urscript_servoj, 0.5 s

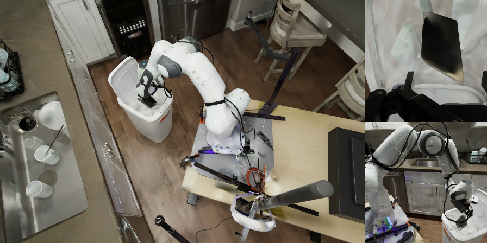R joints -26 50 2 -111 2 170 -9, 567 -258 -256, 14 -5 -99, 29 96 0, 88. Camera 71 500 1046, 12 -42 -90, -96 -28 0
servoj([-0.4521, 0.8751, 0.0284, -1.9355, 0.0287, 2.9718, -0.1583])
rq_move(0)

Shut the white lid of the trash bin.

servoj([-0.4583, 0.8790, 0.0339, -1.9335, 0.0321, 2.9623, -0.1553])
